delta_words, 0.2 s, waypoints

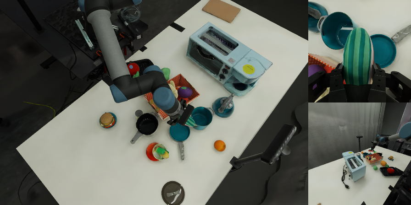R 132 897 382, 34 93 14, -52 31 -80, 42. Camera 1066, 0 89 45, 100 0 0

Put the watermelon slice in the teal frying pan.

R down 7 near 8 tipnear 1 ccw 6 tipright 2 close 40
